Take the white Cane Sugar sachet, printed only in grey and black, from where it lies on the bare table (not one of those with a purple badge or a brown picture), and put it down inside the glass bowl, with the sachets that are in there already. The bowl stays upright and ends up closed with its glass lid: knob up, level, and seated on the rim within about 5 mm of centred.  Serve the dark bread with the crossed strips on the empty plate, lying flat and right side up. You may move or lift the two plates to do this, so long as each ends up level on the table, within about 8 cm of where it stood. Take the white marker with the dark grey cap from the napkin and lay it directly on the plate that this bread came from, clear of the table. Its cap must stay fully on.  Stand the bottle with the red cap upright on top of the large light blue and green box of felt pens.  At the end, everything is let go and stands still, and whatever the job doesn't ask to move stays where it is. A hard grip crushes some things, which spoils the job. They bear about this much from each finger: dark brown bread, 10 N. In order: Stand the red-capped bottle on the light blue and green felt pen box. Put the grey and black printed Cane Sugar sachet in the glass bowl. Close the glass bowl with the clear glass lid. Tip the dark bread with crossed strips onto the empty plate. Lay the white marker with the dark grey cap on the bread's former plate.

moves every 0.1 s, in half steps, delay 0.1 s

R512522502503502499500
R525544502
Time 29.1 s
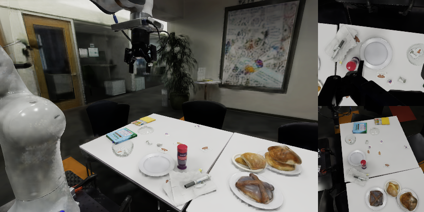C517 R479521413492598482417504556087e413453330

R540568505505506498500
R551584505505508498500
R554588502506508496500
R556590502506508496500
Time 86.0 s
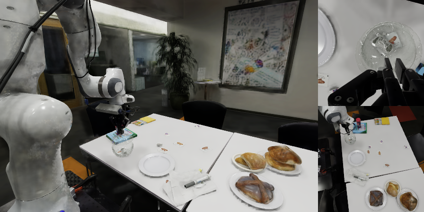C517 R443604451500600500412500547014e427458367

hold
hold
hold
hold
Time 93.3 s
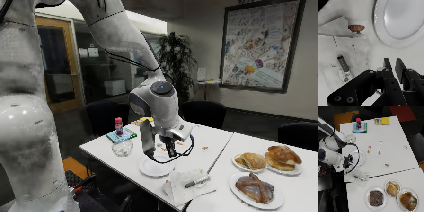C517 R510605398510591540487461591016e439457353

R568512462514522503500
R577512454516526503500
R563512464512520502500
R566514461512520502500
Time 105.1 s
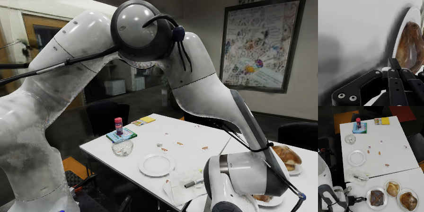C517 R579634365553558562537418544002e489495348

R506504500
R504506499
R503508499
R500508500
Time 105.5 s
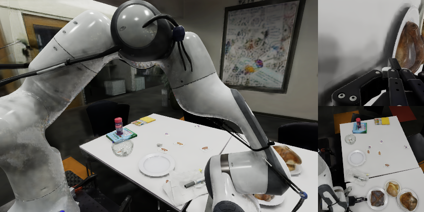C517 R580633365553557563537418544002e489495348

R500508500
R499506497
R499506497
R497506497
R497506497
R497504497
R499504497
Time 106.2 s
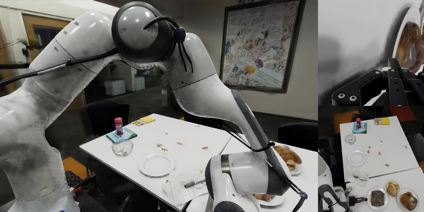C517 R580634366553557563537418544002e489496348

R499502497
hold
R492482491506500494498
R488462485515500488498
R482442479521498482498
R476422477527496477498
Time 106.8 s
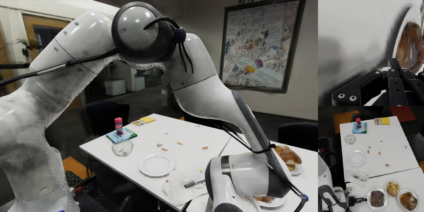C517 R580634364553556563537417542002e489496347

R470404471527488475498
R464390469527480475498
R456380462527468477498
R450374455526458479498
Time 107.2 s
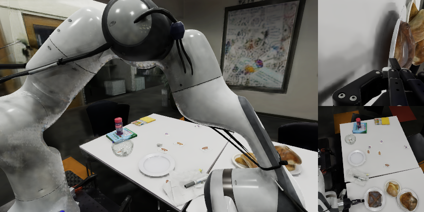C517 R577627359553545572529411535001e489495340

R442382465523452482499
R440392478520448486499
R441412505514446490499
R439428530511444493499
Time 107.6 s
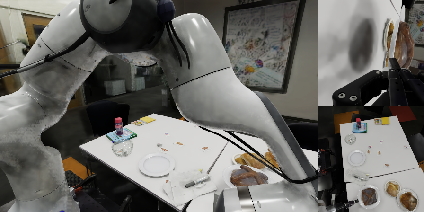C517 R569615352537536586515407532001e488492332

R435446554503442497499
R433458568500442500499
R430468575497442501499
R429472579495442502499
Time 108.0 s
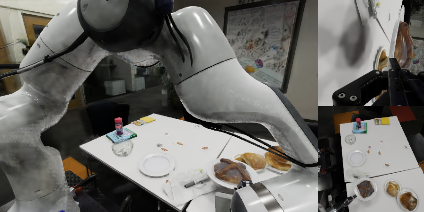C517 R560611358512537592504407536001e487492332

R426474581495442502499
R425474578494442504499
R424474575494442504499
R425472572494444504499
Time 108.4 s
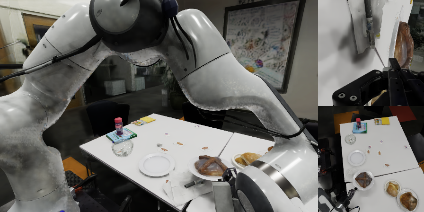C517 R550612369486543589494410543001e488492338

R425472572494444506499
R423472571494444506499
R422472573494444506499
R421472572493444508499
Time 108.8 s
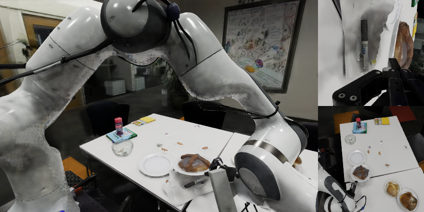C517 R540613379462549578482413546001e487492346

R421472570493444508499
R422472567492446510499
R440472547497460509499
R447472539497466509499
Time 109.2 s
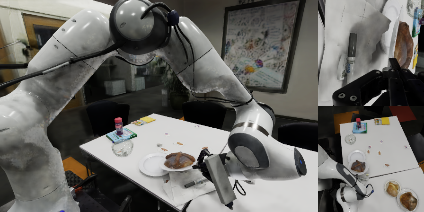C517 R531613390442554561470416545001e486493354

R452474530499470510499
R453474526498472512499
R456476525498474512499
R462476519501480511499
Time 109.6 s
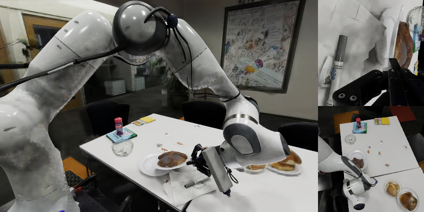C517 R526613395434555550464417543001e485493359

R465476516501482511499
R468476512501484511499
R468474512501486511499
R468474512501486511499
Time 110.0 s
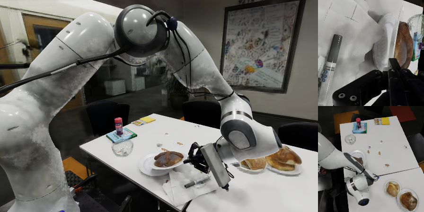C517 R523613398430556544461418541001e484493361

R468474514499486510499
R468474514498486512499
R471474509501488511499
R475474504501492511499
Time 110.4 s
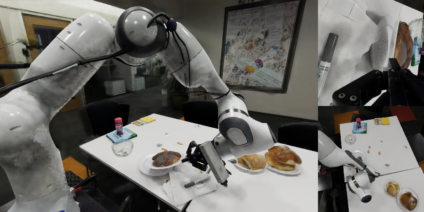C517 R521613400428557540459419541001e484494363

R478474501502494511499
R480474497502496511499
R482474498502496511499
R482474498502496511499
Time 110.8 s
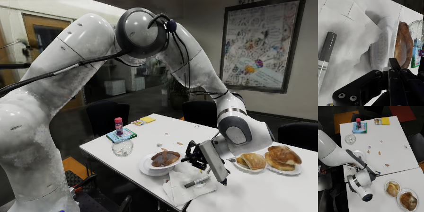C517 R521613400427556538458418540001e484494364

R484476499501496509499
R490482499500498506499
R494490498
R496496499
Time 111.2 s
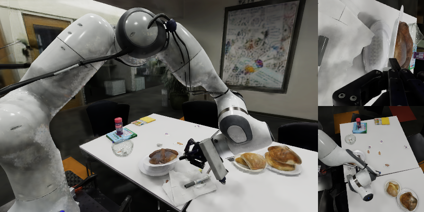C517 R519611400424553538461417539001e484494364

hold
hold
hold
R484508503489502509499
R472514507476506519499
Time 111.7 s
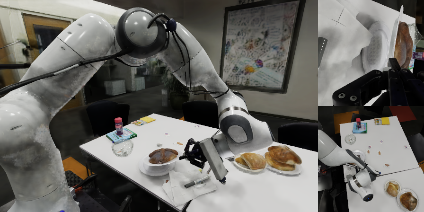C517 R519610400424553538462416540001e484494364

R460522512467506529499
R455530514464508532499
R457534515461508533499
R461536514461508535499
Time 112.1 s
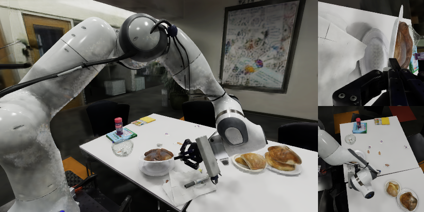C517 R512612402418547533475419553001e485497366

R474534514460508537499
R485534518462508538499
R497528522466508533499
R504522525467508529499
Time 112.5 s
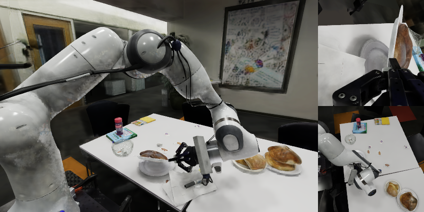C517 R507616403411537527492429570001e487505369

R511508531470506521499
R516498535471506518499
R517496537471504511499
R516498539469504511499
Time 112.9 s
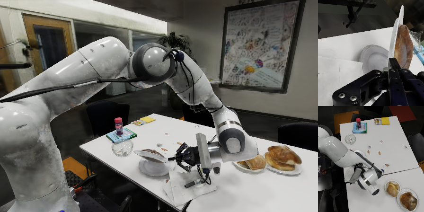C517 R507615405408531523501441581001e489512371

R514498539470504509499
R515500537470504509499
R512506527479504506499
R510512520489504502499
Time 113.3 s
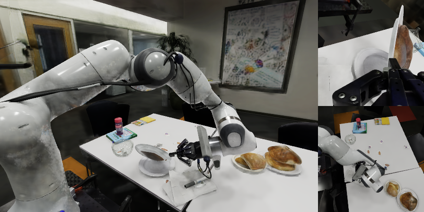C517 R508612409406529518503455589001e489514373

R508518513
R508520509
R506520508
R506520508
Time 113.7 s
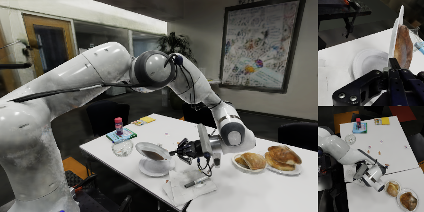C517 R508612410406529517503458590001e489516373

R506518508
R506518508
R505518510
R505518510
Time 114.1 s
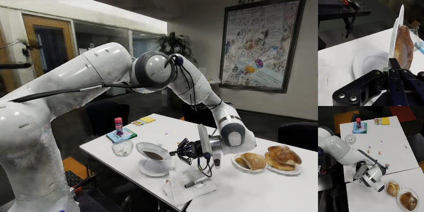C517 R509612410406528517504458591001e489516373

R505516510
R505516510
R505516510
R505516510
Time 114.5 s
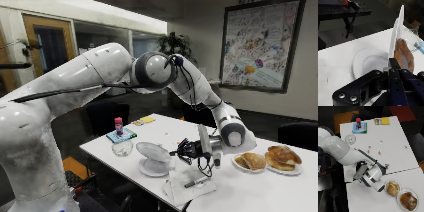C517 R509612410406528517504458591001e489516373

R506516508
R506516508
R504516508
R494516485506504496499
R485514463511504493499
R475512437518502491499
R464508418520502490499
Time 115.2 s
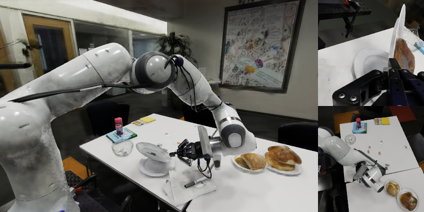C517 R508613409406528519505456590001e489516373

R456498405523502489499
R447490400523500487499
R441480400523500487499
R436472402525500488499
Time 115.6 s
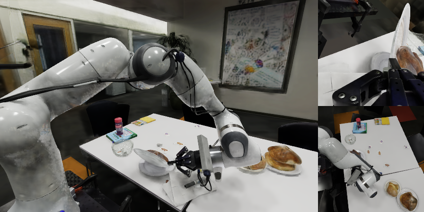C517 R505616396407529523505448585001e489511370

R445468431520498490499
R447464433523498489498
R446462429525498488498
R449462434525498488498
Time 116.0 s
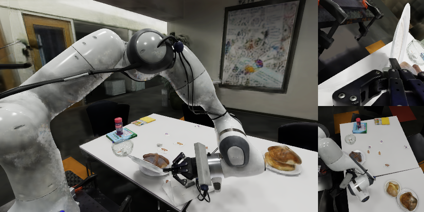C517 R500615385408530526504441581001e488504366

R449436426535500484498
R453410421544500481498
R480408430540512476498
R504416444535526472498
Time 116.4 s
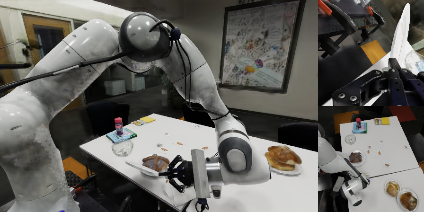C517 R496609375410530531501430572001e486496361

R527442463525536470498
R543464479519544470498
R549482491514548471498
R553492495512550472498
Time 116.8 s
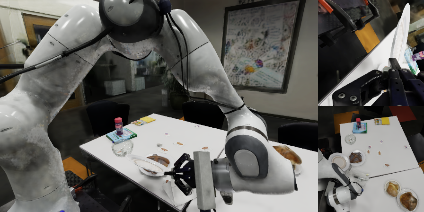C517 R503602367421536549505424565001e483488352

R554494495509550473498
R556492496509550473498
R559490495509550473498
R559488495510550472498
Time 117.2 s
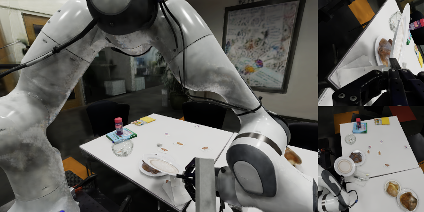C517 R514604365440543568513422561001e482485346

R559486493508550471498
R558486492508550471498
R558486492507550473498
R558486492505550472498
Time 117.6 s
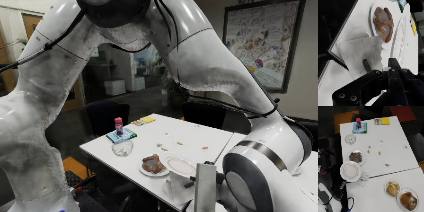C517 R526605363465546581520419555001e481483342

R558486490505550472498
R556486490505550472498
R556486490503550472498
R555486487503550473498
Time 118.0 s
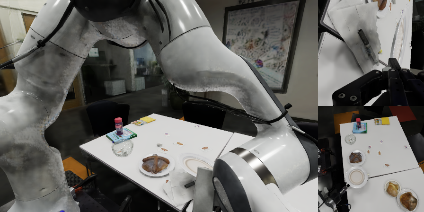C517 R538606361492547588525415547001e479481340

R554486489503548473498
R554486489503548473498
R554486489501548473498
R554488489501550473498
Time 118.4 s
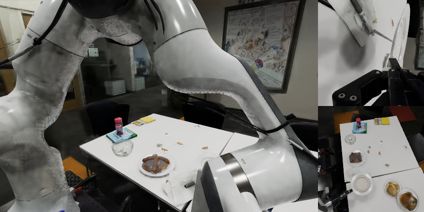C517 R550606358520544587527412539001e478480339

R558494490500550475498
R559500493498550476498
R557518500493540483498
R552538507489532488498
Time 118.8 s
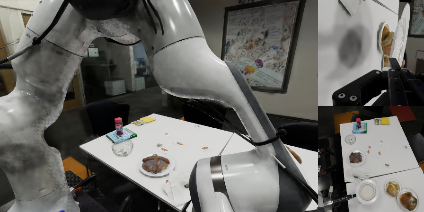C517 R563607356547539579526408530001e479480339

R551552513488524492498
R546570520485514499498
R544580526482506502498
R540582526482500504498
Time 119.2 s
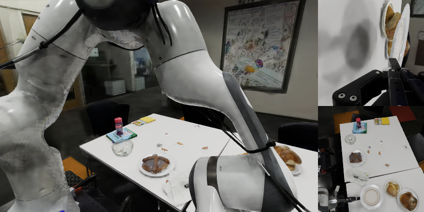C517 R571614358558540571528409529001e482484342

R528562522484500503498
R518558515483498507498
R510552508482500509498
R505546504482500511498
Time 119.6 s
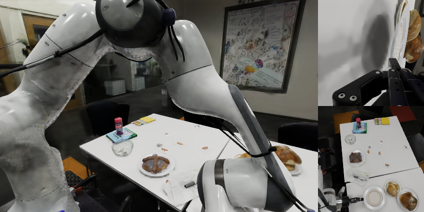C517 R575623361557546568531411535001e486490345

R502536505484500509498
R498532506487500508498
R496526505487500508499
R493526502487500508498
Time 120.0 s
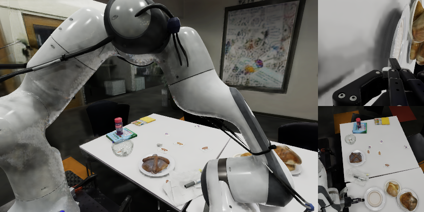C517 R577629361555552565535415539001e487493348

R493524502487500508498
R489528501487498508499
R489530501487498508499
R487526500489498507499
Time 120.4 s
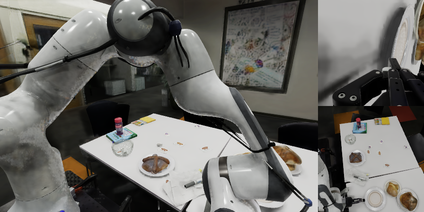C517 R578631361554556563537417542001e488494349

R487520500489498507499
R485516499492498506499
R485512499492498506499
R485510499492498504499
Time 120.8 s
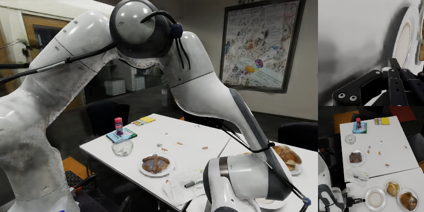C517 R578632361553557562538418543001e488495350

R485510499492498504499
R485508501492496504499
R487504502495496502499
R490500503
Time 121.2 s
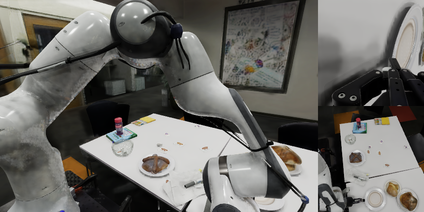C517 R577634361552560561539420545001e488495350

R493496502
R495494502
R497494501
R497494501
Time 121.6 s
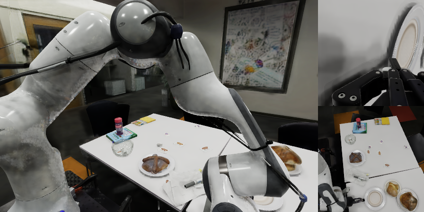C517 R576634361551561561539421547001e488495350

R497494501
R497494501
R498494499
R498494499
R501494498
R501494498
R503494499
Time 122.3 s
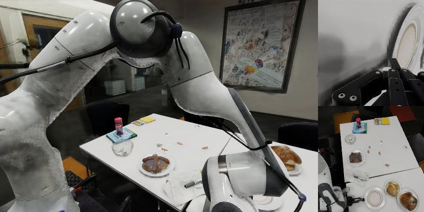C517 R576634361551561561539421546001e488494350

R503496499
hold
hold
hold
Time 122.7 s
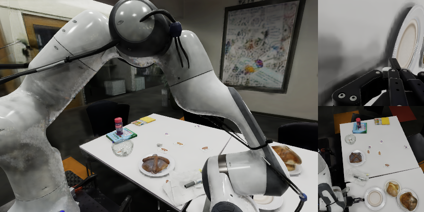C517 R576634361551561561539420546001e488494350

hold
R499502502500500500514
R500500500500500500512
R500500500500500500510
hold
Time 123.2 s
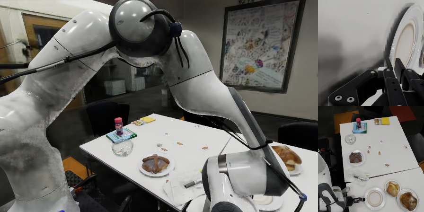C517 R576634361551560561539420546013e488494350

hold
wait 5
R491498489
R481496476
R474480470494500504500
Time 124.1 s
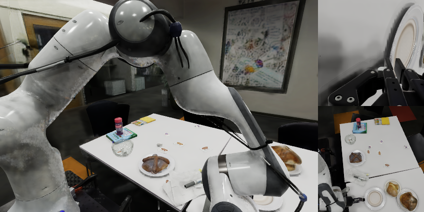C517 R576634361551561561539421546013e487493350

R471462467489500509500
R472436478478494514500
R472418488470490521500
R469424511468480519500
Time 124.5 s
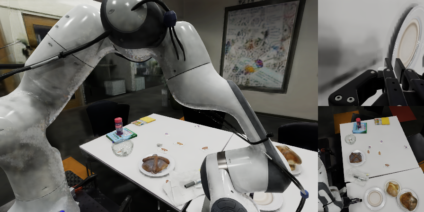C517 R572630356547567558541425553013e485489349

R466438526470472515500
R459464535473466510500
R456486531474462508500
R456498529475460506500
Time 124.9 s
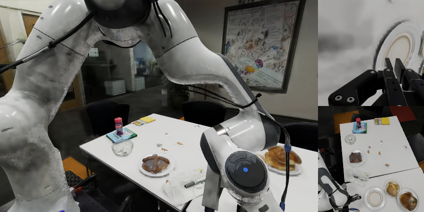C517 R567620360534577554534437570013e477480352

R461500529475458504500
R464498532476458502500
R466494533476456502500
R466494533476456502500
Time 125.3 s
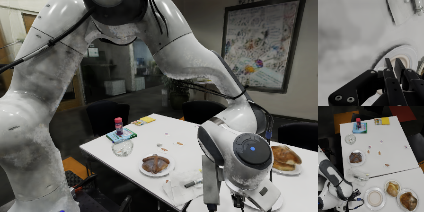C517 R561620365520584551516446582013e475478355

R466492531477456500500
R466492531477456500500
R466492531475456500500
R466492531475456500500
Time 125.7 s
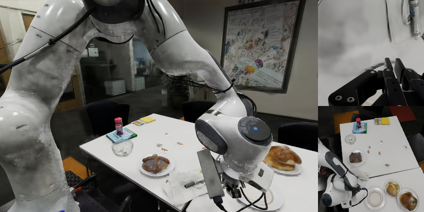C517 R556620370507589545495455589013e472477359

R466492531475456500500
R466492531475456500500
R469494530477458500500
R478494520483472501500
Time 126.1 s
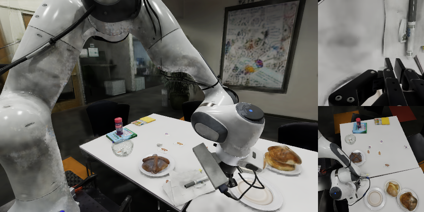C517 R550619375496593535471465589013e469476363

R482494517484476499500
R483494513485478499500
R483494511485478499500
R488494511487484500500
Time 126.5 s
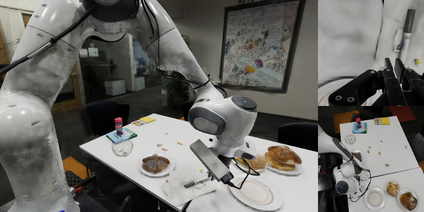C517 R547618378491596528457471586013e467475365

R490494511487486500500
R490494511487486500500
R488494511487486500500
R487494513489486501500
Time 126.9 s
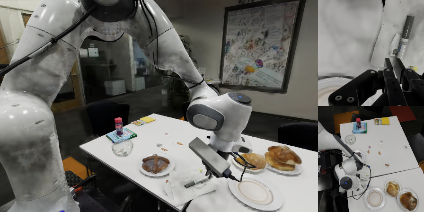C517 R545618380489597522448475582013e466475367

R490494509492492499500
R496494507494496500500
R499494502
R501494498
